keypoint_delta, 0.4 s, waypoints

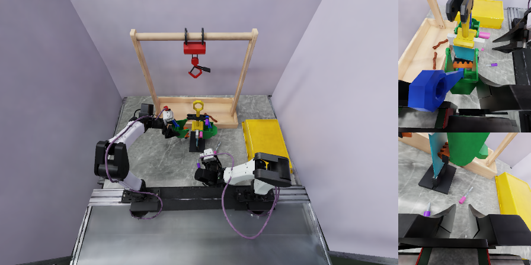R 80 887 383, -2 26 97, 93 -35 11, 34. L -122 785 512, 92 35 15, 16 2 -99, 70. Camera 968, 0 85 53, 100 0 0

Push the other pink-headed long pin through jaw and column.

R468505549583491510599522453 L500508497492506544503509461
